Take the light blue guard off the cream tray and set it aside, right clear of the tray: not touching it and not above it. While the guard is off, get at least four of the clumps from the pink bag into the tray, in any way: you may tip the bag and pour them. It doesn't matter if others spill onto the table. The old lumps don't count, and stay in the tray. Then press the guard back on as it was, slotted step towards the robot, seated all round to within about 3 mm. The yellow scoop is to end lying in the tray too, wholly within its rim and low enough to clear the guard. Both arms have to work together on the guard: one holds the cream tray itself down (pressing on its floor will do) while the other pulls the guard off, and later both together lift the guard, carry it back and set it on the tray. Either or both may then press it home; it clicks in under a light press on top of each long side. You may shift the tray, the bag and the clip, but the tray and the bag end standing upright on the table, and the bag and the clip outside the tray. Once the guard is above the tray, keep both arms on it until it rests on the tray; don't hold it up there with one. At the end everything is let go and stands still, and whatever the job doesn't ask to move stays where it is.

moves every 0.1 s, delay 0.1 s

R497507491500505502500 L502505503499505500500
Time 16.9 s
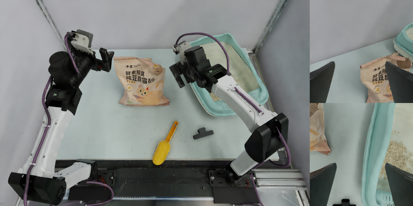C560 R533680391482565574586474544088 L448636388534500594594509466088

R493514483499510503500 L504509507499510500500
R491522474499516505492 L507515511498515500495
R486517469502520508492 L510519514498520500495
R488509472505521509494 L514515512499521499500
R490505474507524510495 L516511510501523499500
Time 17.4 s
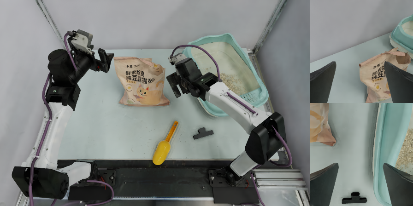C560 R530692382489571570589476538080 L448642392543505590590507456084

R491504476508526511495 L517508508502524499500
R492505477507525511500 L516506507503523499500
R492509475506526511494 L515507508502523499493
R493512473506527510495 L514506508503523499493
R496513473504526508500 L513503507503522499494
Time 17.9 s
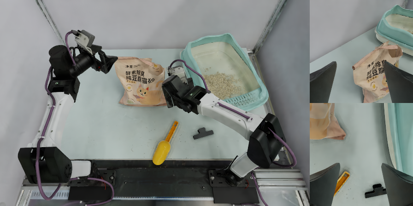C560 R524698372499569572597483517073 L451650397563507577577503437080

R497520470503526507495 L512500507504522499495
R498525469502527506495 L512496507505523499500
R500526471501525504500 L511492506506522499500
R499527469501525504494 L510496507506523499500
R500524471502525503495 L510498506505522500500
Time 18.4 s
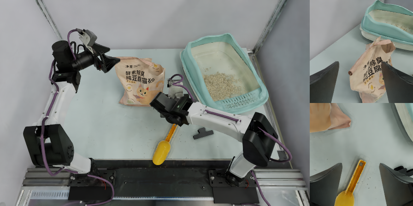C560 R518707360510570571599492493066 L455657401579508560561498420073

R500521473503524503500 L509499506505521500500
R502511482504519502500 L506495503505516500500
R501504487505517503495 L505495501506514501493
R500498491506515503495 L503494501506512501493
R499498491506513502500 L503494502507512501495
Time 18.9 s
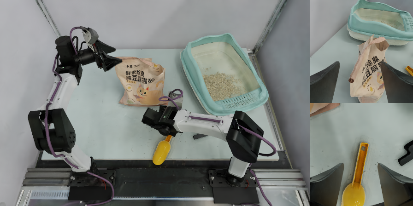C560 R516717350522573565596496472060 L458660404589507544544495411069

R499500491505511501500 L502497503505511501500
R501499493505509500500 L501499502504509501500
R501497495505508500500 L500498502503508501500
R500496496504507499500 L500497501503507500500
R500496495504506499500 L500498501502507500500
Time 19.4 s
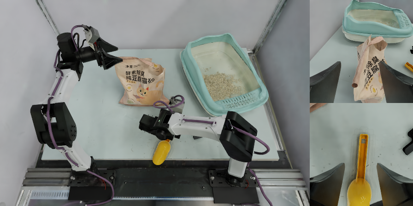C560 R515720346526573563593500462058 L459661405593506536536498407067

R500497495504506498500 L500499501502507500500
R502496496503505498500 L499497502502506500500
R502494498503503498500 L499496500503504501500
R503493500503502498500 L498495499502503501500
R503492500503501497500 L498496499502502500500
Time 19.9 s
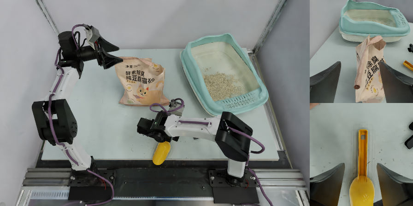C560 R514721344529573562590501457058 L460662406595505531531498405067

R503492500503501497500 L498494499502502500500
R503492500503501497500 L498496500
R503493501503500497500 L499497500
R503495502502500497500 L499498501
R503497502502500497500 L500501500
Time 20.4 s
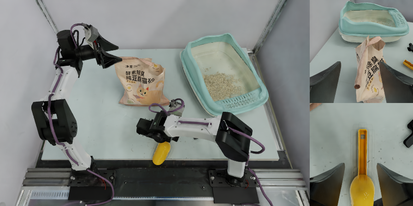C560 R514720344530572563590501456058 L459660405595505530530500405067

R502498502
hold
hold
hold
hold
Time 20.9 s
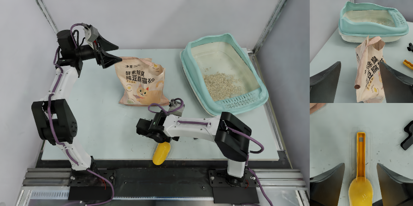C560 R515719344532570564590500456058 L459660405596505529529500404067

R499506500 L503508501
R498512500 L506515501
R498521500 L512526502
R498529500 L516537503
R499533499 L519540504
R498531499 L519536505
R497527500 L516528504
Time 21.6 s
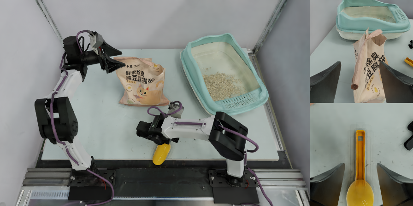C560 R515725344533570563590498456058 L463670405596505528528499404067

R496519500 L510517504
R498516500 L509513503
R498515500 L509513503
R500515499 L510516502
R500516499 L510517501
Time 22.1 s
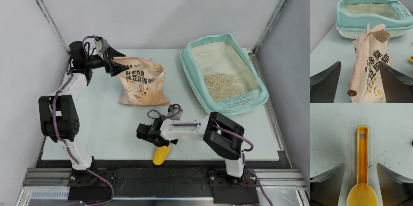C560 R514730344532570564590499456058 L465675406596505529529502404067

R501515499 L509516501498498500500
R501514499 L508515501498498500500
R501514498 L509514501
R501512498 L508514501
R501511498 L507512500
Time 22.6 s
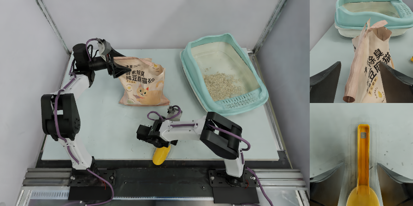C560 R514733344532570564590499456058 L467679407596505529529501404067

R502509499 L505509500
R502508499 L505507500
R503507499 L505506500
R503507498 L505506500
R503506499 L504506499
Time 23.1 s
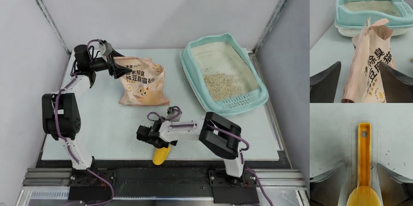C560 R514734344531570564590500456058 L468680407595505529529501404067

R501504499 L502504499
hold
hold
hold
R500500499499500500460 L500499500500500500460
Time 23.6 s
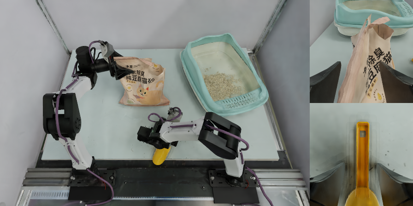C560 R514736344531570564590500456058 L469682407595506530530500405067

R500500499499500500460 L500499500500500500460
R500500499499500500460 L500500500500500500460
R501500499499500500479 L500499500500500500471
R500500499499500500480 L500499500501500500475
R500500499499500500480 L499499502502499500479
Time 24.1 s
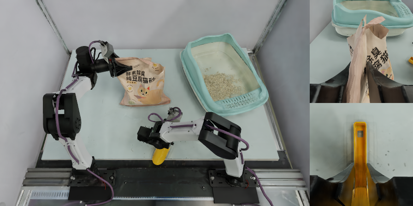C560 R514736344531570564590500456021 L469682406596505528529498404022

L499499503501499500480
L499499503501499500480
R503486502499498500490 L499493503
R505471504499496500490 L499487502
R507457506499493500490 L499480502
R507444508500491501490 L498474502
R508438511501491501490 L498468502
